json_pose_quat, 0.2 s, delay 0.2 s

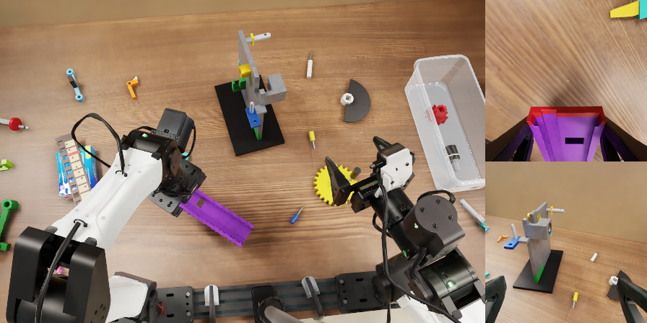R 218 -167 240, 93 34 -14, 35 -94 0, 95. L 212 152 81, -1 -11 -99, 78 -62 6, 53. Camera -41 47 891, 37 -2 -93, -8 -100 -1
{"right": {"position": [0.218, -0.167, 0.240], "rotation": [0.116, -0.745, -0.132, -0.644], "gripper": 0.095}, "left": {"position": [0.212, 0.152, 0.081], "rotation": [0.048, 0.899, 0.435, -0.028], "gripper": 0.053}}

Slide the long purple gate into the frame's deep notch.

{"left": {"position": [0.240, 0.137, 0.118], "rotation": [0.113, 0.945, 0.300, 0.072], "gripper": 0.012}}
